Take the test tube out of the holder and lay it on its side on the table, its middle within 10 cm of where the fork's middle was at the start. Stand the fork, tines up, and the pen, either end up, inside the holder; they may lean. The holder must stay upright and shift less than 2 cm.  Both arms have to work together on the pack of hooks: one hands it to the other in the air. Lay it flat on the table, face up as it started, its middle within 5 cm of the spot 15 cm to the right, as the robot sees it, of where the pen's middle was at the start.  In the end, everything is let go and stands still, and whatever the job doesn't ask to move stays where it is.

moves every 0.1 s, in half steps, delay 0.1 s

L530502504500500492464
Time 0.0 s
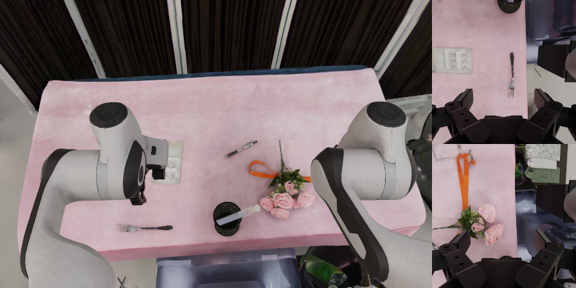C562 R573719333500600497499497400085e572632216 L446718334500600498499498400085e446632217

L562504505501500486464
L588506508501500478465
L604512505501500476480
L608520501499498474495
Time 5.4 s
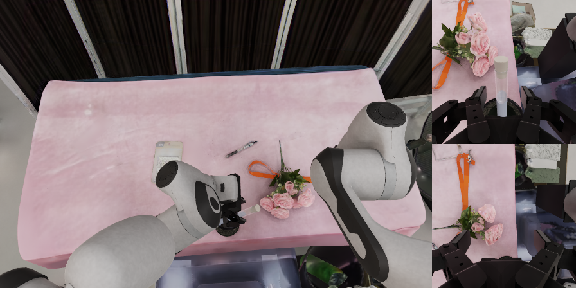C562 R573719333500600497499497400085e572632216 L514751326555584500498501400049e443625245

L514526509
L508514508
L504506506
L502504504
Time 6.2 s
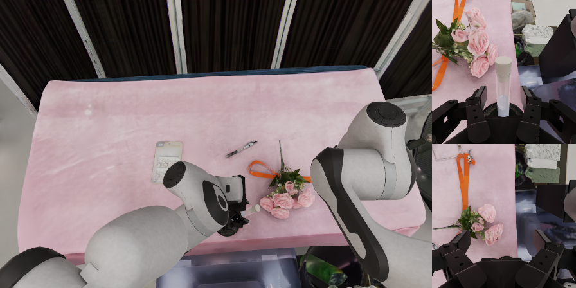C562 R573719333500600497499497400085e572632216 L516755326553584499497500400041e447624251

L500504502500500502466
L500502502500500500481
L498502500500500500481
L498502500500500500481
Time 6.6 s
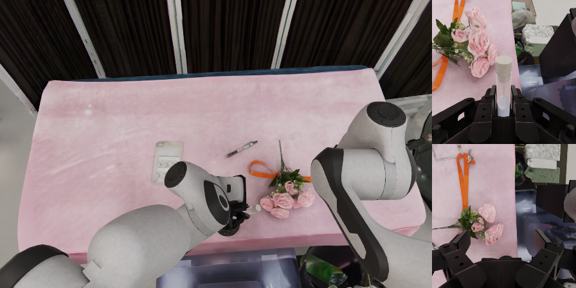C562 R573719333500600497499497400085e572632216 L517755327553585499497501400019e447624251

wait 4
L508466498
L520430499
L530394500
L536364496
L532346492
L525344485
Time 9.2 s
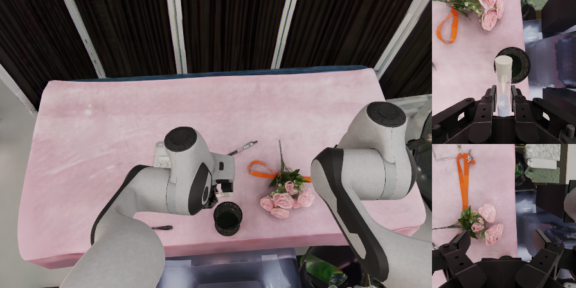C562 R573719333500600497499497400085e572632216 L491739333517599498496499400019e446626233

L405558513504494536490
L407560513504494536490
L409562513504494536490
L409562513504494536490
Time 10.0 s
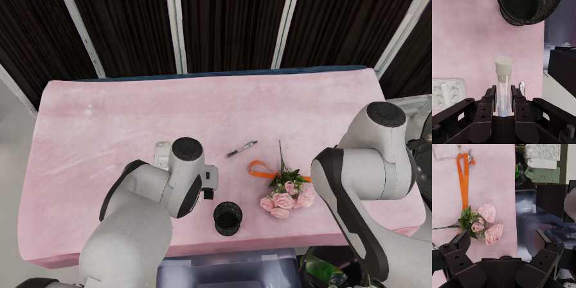C562 R573719333500600497499497400085e572632216 L467758337486599499497498400019e453625247

L417564516504496532490
L423566514504494530490
L433562515505494526490
L447554515505494522490
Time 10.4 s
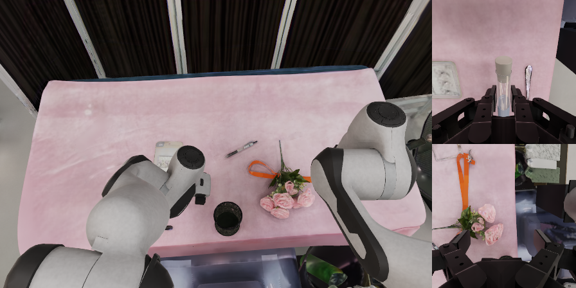C562 R573719333500600497499497400085e572632216 L456769338471596499497498400019e453625260

L459542518505496518490
L471534519505496512490
L481526519506498508490
L485520517508498506490
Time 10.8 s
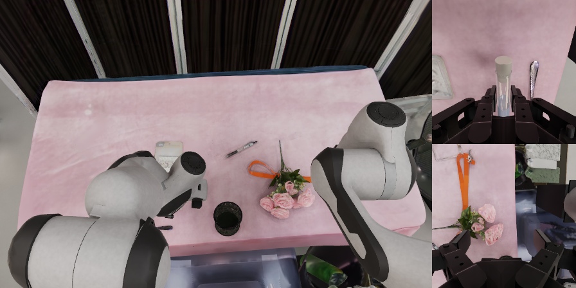C562 R573719333500600497499497400085e572632216 L451777338465594497498496400019e451627271

L485516515508498506490
L483512513508496506490
L481512513508496506490
L481512513508496506490
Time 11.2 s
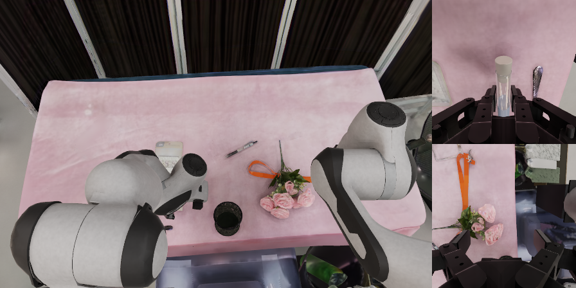C562 R573719333500600497499497400085e572632216 L452781339465594497498496400019e449628276

L481512513508496506490
L481506513508496506490
L479500513508498506490
L479496515508498504490
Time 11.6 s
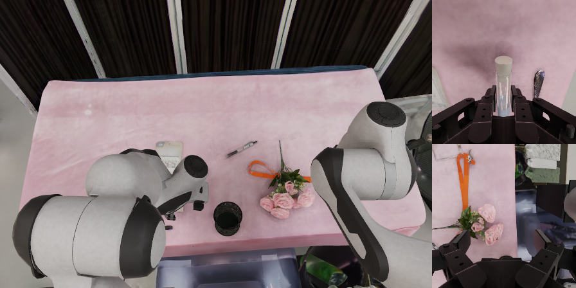C562 R573719333500600497499497400085e572632216 L452783339464593497499496400019e448629279

L479492515510498504490
L479490513510498506490
L477490513508498506490
L482490509508498504490
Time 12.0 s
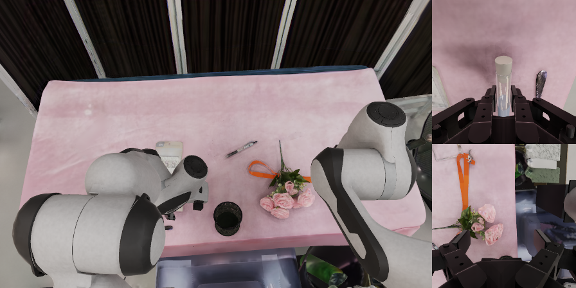C562 R573719333500600497499497400085e572632216 L451783339464593498499497400019e448629280

L486492507506498504490
L492492504
L498494502
L500494500
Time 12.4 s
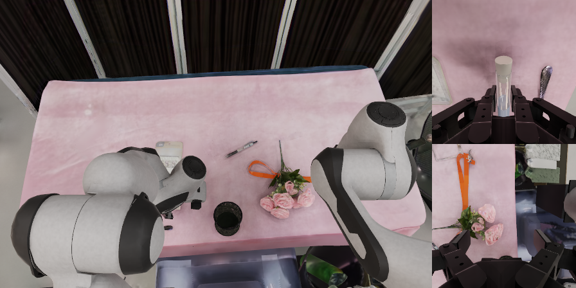C562 R573719333500600497499497400085e572632216 L449783340463593499500499400019e448629280

L500494500
L500494500
L500494500
L500494498
L500494498
L500496496
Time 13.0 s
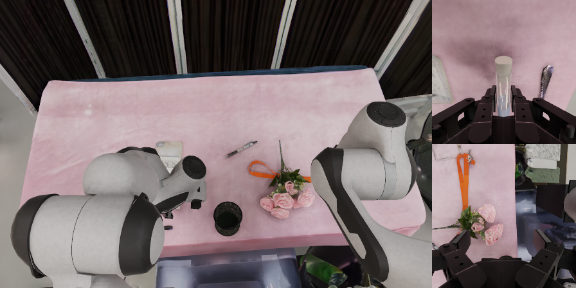C562 R573719333500600497499497400085e572632216 L449783341463593500500500400019e448629280

L500498496
L500500494
L500500494
L500500494
L500500494
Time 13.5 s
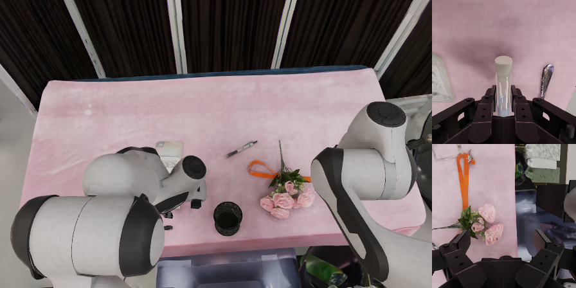C562 R573719333500600497499497400085e572632216 L449782341462593500500500400019e448629279

hold
hold
hold
hold
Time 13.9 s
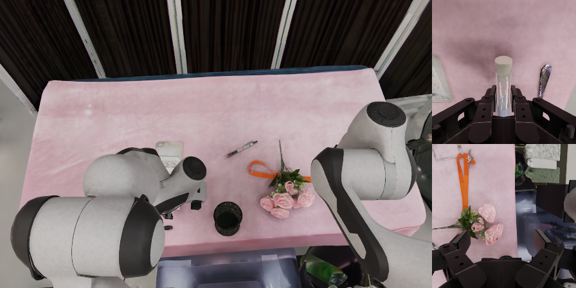C562 R573719333500600497499497400085e572632216 L449782340462593500500500400019e448629279

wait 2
L500506500
L500512500
L500514500
L502520500
L502526500
L502526500
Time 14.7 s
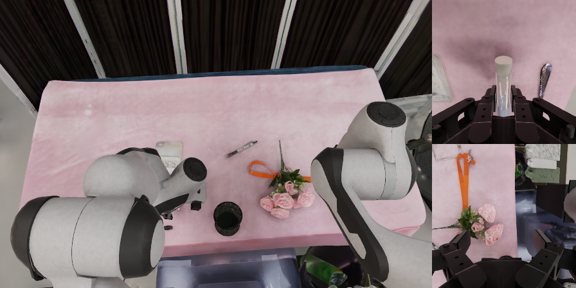C562 R573719333500600497499497400085e572632216 L449782340461592501499501400019e448629279

L504532500
L504538502
L504538502496498496490
L504542502496498496490
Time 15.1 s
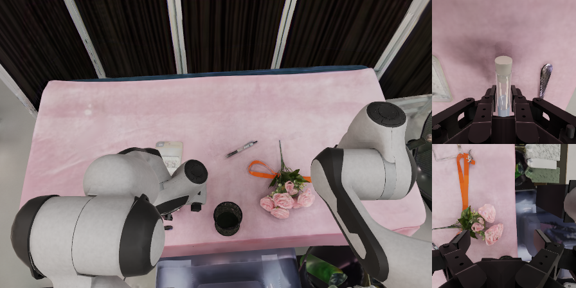C562 R573719333500600497499497400085e572632216 L449783340460592502498502400019e448629280

L506544506496498496490
L506540508496496496490
L507542510496496494490
L507544512496498494490
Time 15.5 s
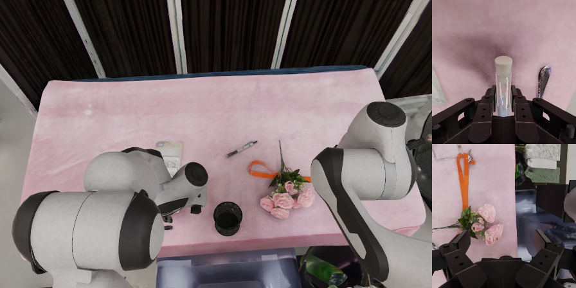C562 R573719333500600497499497400085e572632216 L448785339460592501498501400019e447630282

L507542514498498494490
L507544512498498494490
L500500500500500500490
hold
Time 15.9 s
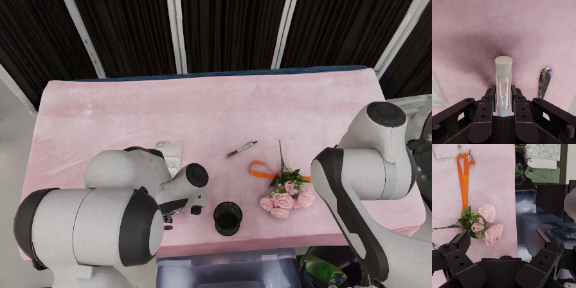C562 R573719333500600497499497400085e572632216 L448786339459591502498501400019e447630283

hold
hold
L500500500500500500519
L498502500500500500519
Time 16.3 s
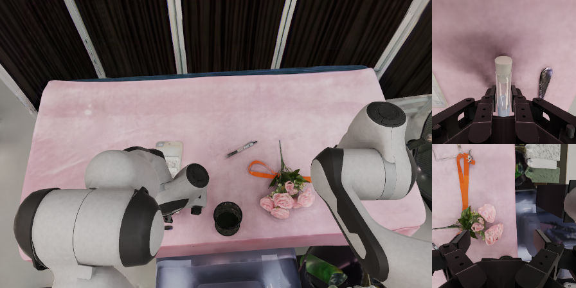C562 R573719333500600497499497400085e572632216 L448786339459591502497501400019e447630283

L498502500500500500519
L498502500500498500512
L500502500
hold
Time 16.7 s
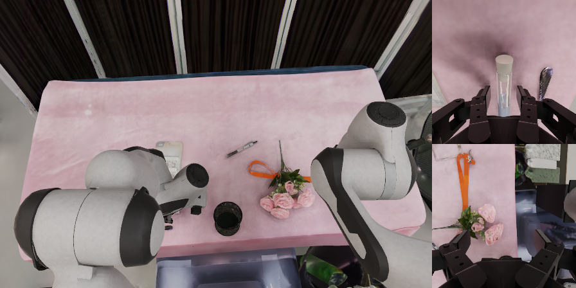C562 R573719333500600497499497400085e572632216 L448786339459591502498501400038e448630283

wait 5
L500468500500500496500
L498434498
L480424497499502482495
L462420494501504472495
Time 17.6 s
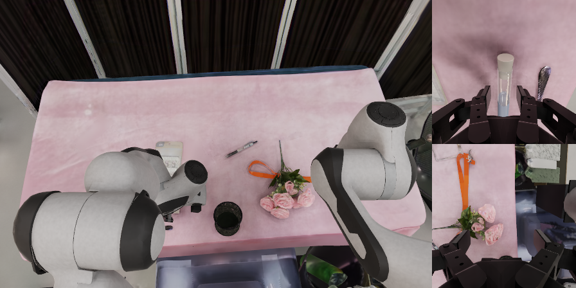C562 R573719333500600497499497400085e572632216 L448783339461592500500500400037e448629279

L440438489504506460495
L423460484504504452500
L417482476503502448500
L423496472503502448500
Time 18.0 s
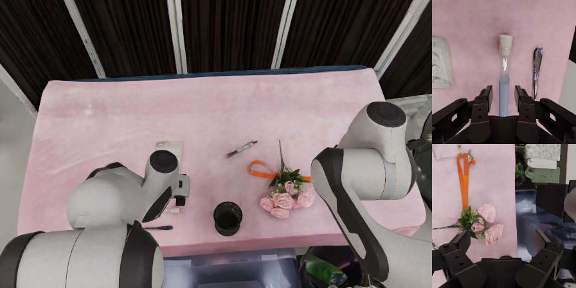C562 R573719333500600497499497400085e572632216 L442774339481598499500499400032e448625266

L442508461503504448500
L460512454503504448500
L473514447503506450500
L481514443502506454500
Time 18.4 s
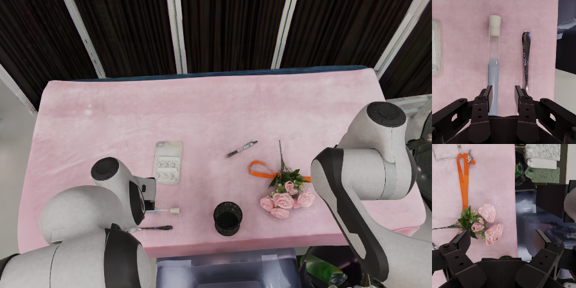C562 R573719333500600497499497400085e572632216 L432775333509600500502500400032e444625262

L486508455502504464500
L494512468501504472500
L499516476501504478500
L501518482501504482500
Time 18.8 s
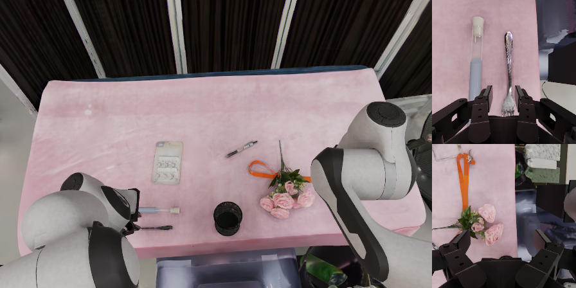C562 R573719333500600497499497400085e572632216 L430777326528596500501500400032e441625261

L501524490499504488500
L498530494498504494500
L498534496
L498536498
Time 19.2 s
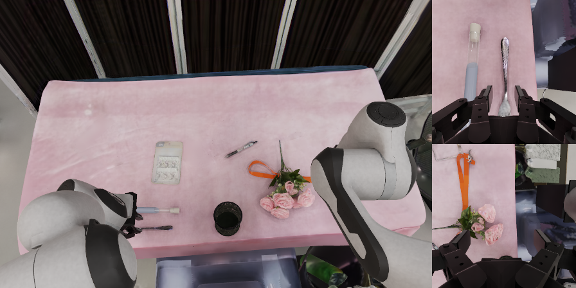C562 R573719333500600497499497400085e572632216 L432778324534594502502501400032e440625262

L496536502
L490534503
L486528507498504504500
L484522507500504504500
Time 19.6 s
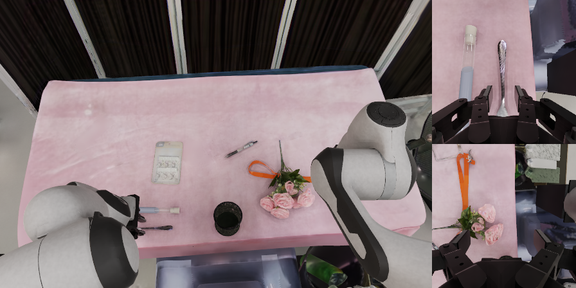C562 R573719333500600497499497400085e572632216 L434780323536593501502500400032e440626265

L484518509
L484518509
L486516507
L488516505
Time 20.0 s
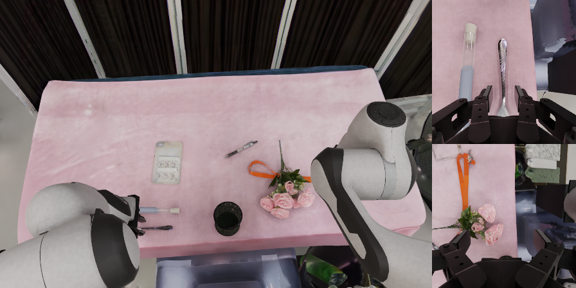C562 R573719333500600497499497400085e572632216 L433781323535594501501501400032e440626267

L492514504
L496510502
L500504502
hold
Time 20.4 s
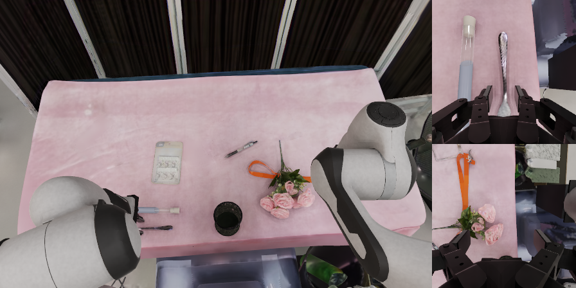C562 R573719333500600497499497400085e572632216 L431783324534594500500500400032e440627270

L502496500
L502494500
L500494500
L500494500
L500494500
L502494500
L502494500
L502494500
L502494500
L502494500
L502494498
L502496498
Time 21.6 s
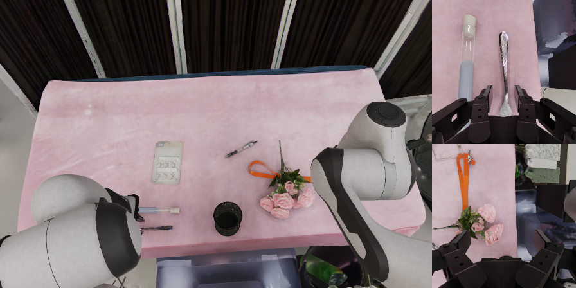C562 R573719333500600497499497400085e572632216 L431783324534594500499500400032e441627271

L500498496
L500498494
L502500494
L502500494
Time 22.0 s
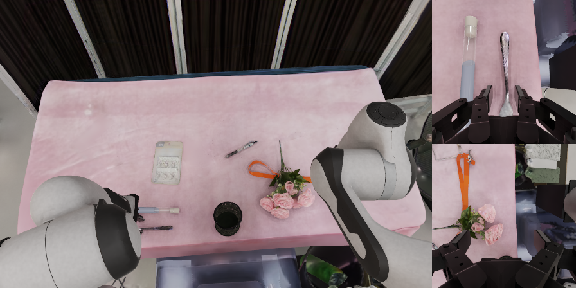C562 R573719333500600497499497400085e572632216 L431783324534594501500501400032e440627270

hold
hold
hold
hold
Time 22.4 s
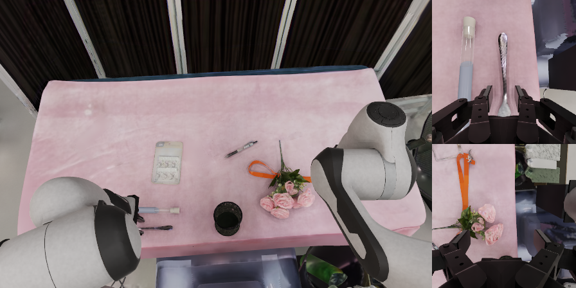C562 R573719333500600497499497400085e572632216 L432783324534594500500501400032e440627270

hold
L502504500498496500500
L502510498498492500500
L504514500498492500500
L506520502
L504524504
L502528506
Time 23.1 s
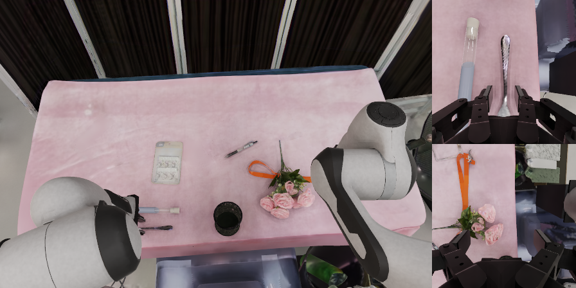C562 R573719333500600497499497400085e572632216 L433783324535594502505501400032e441627270

L498536504
L494540502498506504500
L492540502498506504500
L490542503496506504500
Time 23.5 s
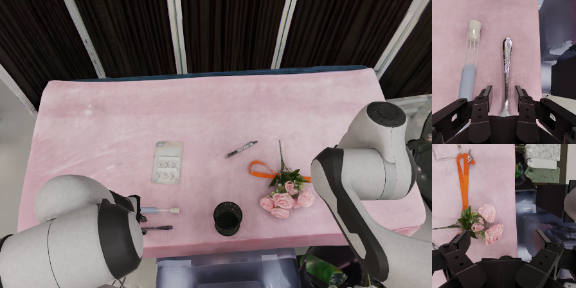C562 R573719333500600497499497400085e572632216 L434784324536593504506502400032e441627271

L490542505496506504500
L490540507496506506500
L490542509496506506500
L490544507498506504500
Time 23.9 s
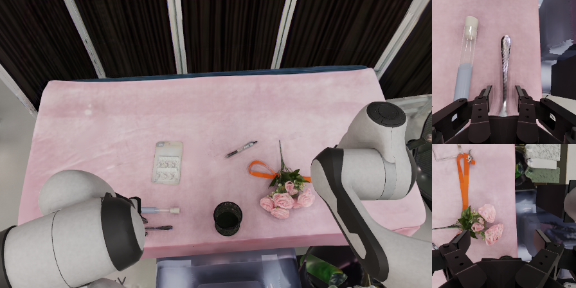C562 R573719333500600497499497400085e572632216 L434786324536593503506501400032e441628274

L500500500500500500500
hold
hold
hold
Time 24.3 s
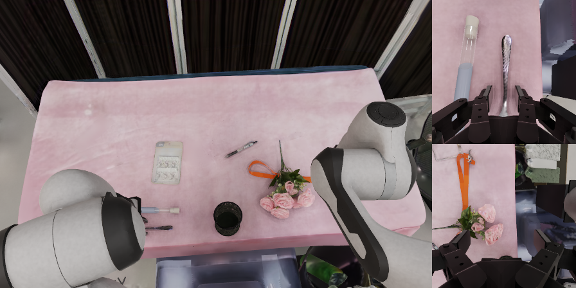C562 R573719333500600497499497400085e572632216 L434786324536593504507501400032e441628275

L500502498500500500468
L500502500500500500468
L500502500500500500469
L500502500500500500484
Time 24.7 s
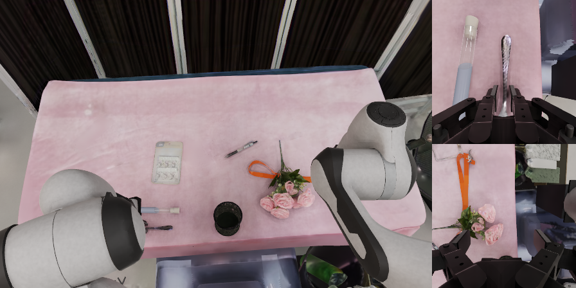C562 R573719333500600497499497400085e572632216 L434786324536593504507501400011e441628275

L500502500500500500494
L500502500500500500494
L500502500500500500494
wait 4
L500468500
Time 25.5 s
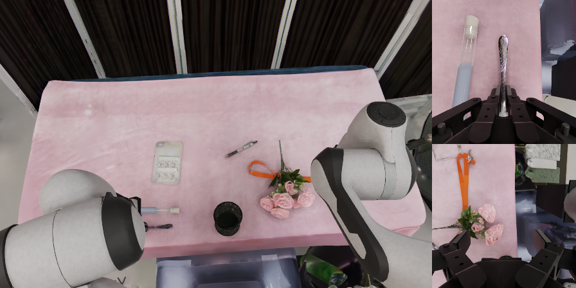C562 R573719333500600497499497400085e572632216 L434786324536593504507501400006e441628274

L500434502
L512406507496494508494
L523382513493484512494
L541376518491476520494
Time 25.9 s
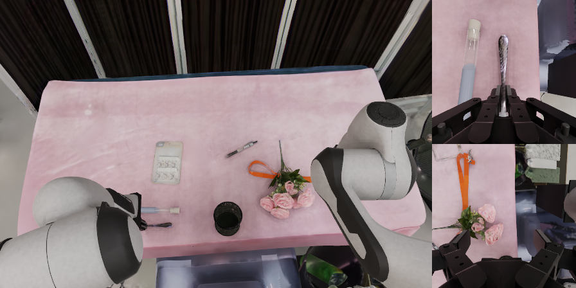C562 R573719333500600497499497400085e572632216 L434781325533594500507498400006e442626267

L553380521487472527494
L555388521484468533494
L551396521480468535494
L545400520478466537494
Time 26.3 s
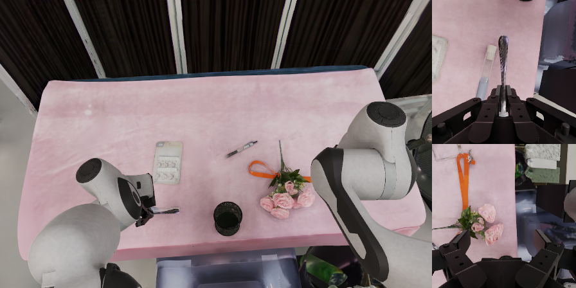C562 R573719333500600497499497400085e572632216 L443764329522597498522493403006e447624246

L539400526476466539494
L539402530476466539494
L538406532476466541494
L545418524476466541494
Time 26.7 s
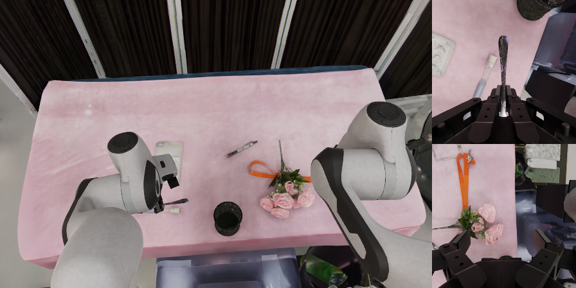C562 R573719333500600497499497400085e572632216 L453751332508599489539486409006e453626238

L549428519476466541494
L558448509476466541494
L566464503474466541494
L544484506480476531494
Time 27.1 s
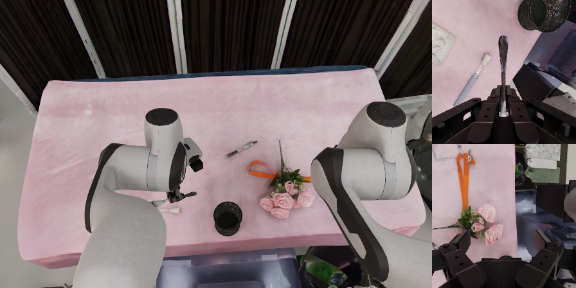C562 R573719333500600497499497400085e572632216 L463740333494597478557485419006e457626239

L550496505480476531494
L554502501478476531494
L546502500481478527494
L558500499481478529494
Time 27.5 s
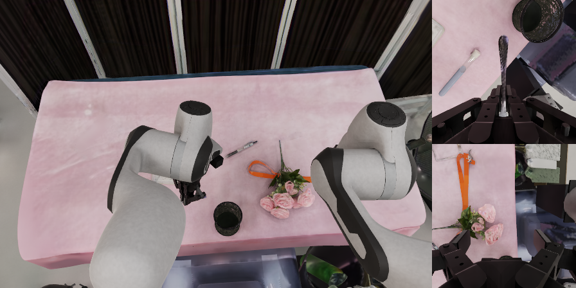C562 R573719333500600497499497400085e572632216 L473738330485594468568486428006e458625245

L564498495480476531494
L554498497483480529494
L558498493482480531494
L556498493482480531494
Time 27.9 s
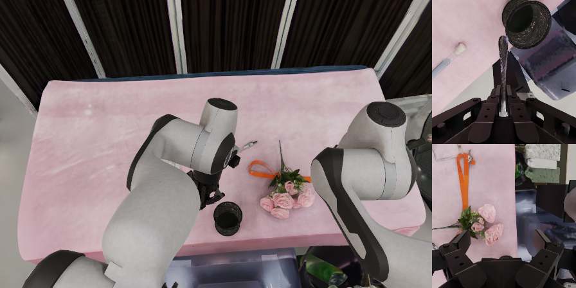C562 R573719333500600497499497400085e572632216 L483738326480588458577488438006e459625254

L552498493483480529494
L536500502489486523494
L530500506491488522494
L522500505491490522494
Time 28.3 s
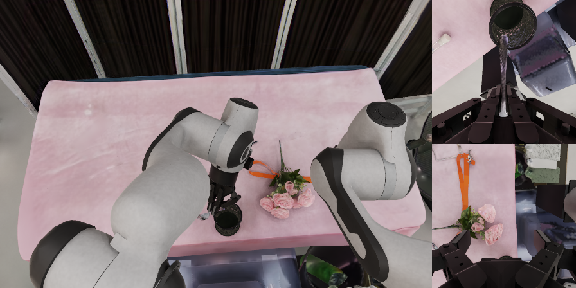C562 R573719333500600497499497400085e572632216 L492738322476583449584491446006e458626263

L520498505493492522494
L520498507493494520494
L516500509495494518494
L514500509495494516494
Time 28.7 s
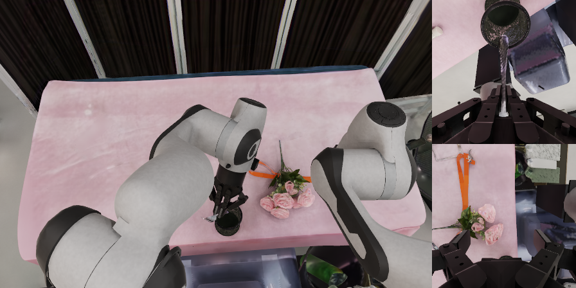C562 R573719333500600497499497400085e572632216 L496738320475579444587493451006e458627268

L512500509497496516494
L512500509495496516494
L512498509497496516494
L505500512497498514494
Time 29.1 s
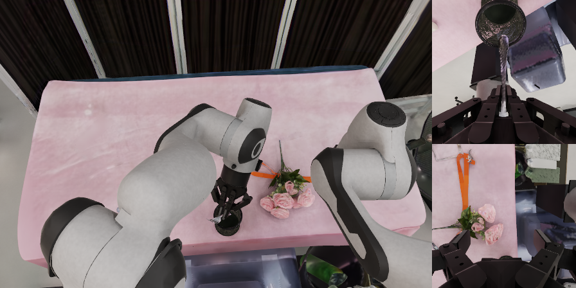C562 R573719333500600497499497400085e572632216 L499738319474577442588495453006e458627271

L501500514499498512494
L497500516499500512494
L495500516499500510494
L495500516499500510494
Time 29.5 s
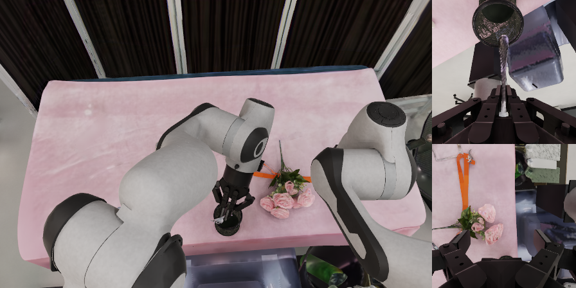C562 R573719333500600497499497400085e572632216 L500738319474576441589495455006e458628272

L493500516501500510494
L495500516502502508494
L497502512500502506494
L500502506
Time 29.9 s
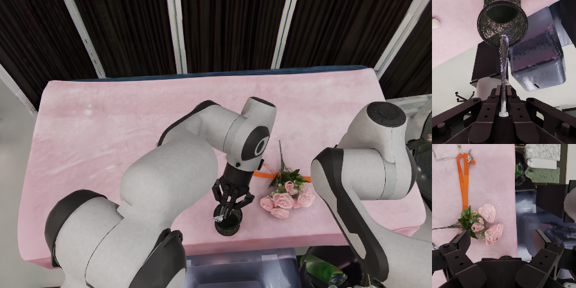C562 R573719333500600497499497400085e572632216 L499738320471576441589499454006e458628274

hold
hold
L496498500
L496496500
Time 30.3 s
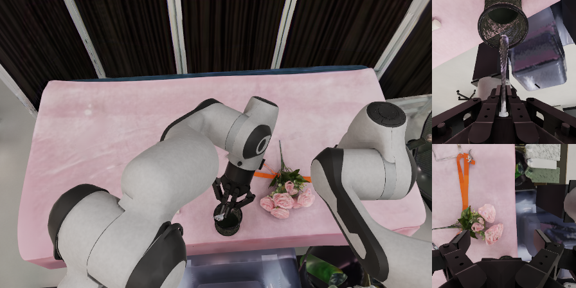C562 R573719333500600497499497400085e572632216 L500739321470575441589499454006e458629276

L496496500
L496496498
L498496498
L498496498
L498496498
L496496498
L496496498
L496498498
L498498498
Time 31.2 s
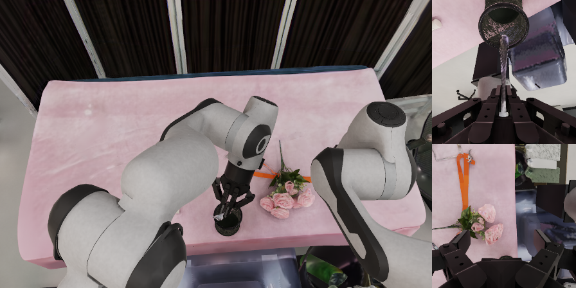C562 R573719333500600497499497400085e572632216 L499738321470575441589500454006e458629276

hold
hold
L498502496
L498502496
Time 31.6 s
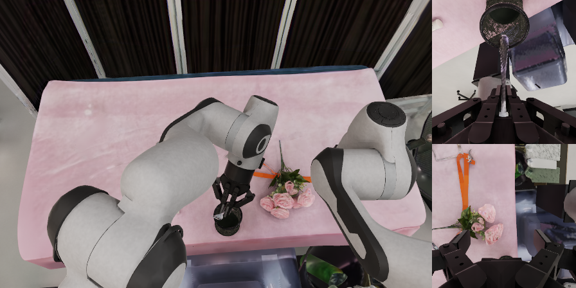C562 R573719333500600497499497400085e572632216 L499738321470575441589500454006e458629276

L498504496
hold
hold
hold
hold
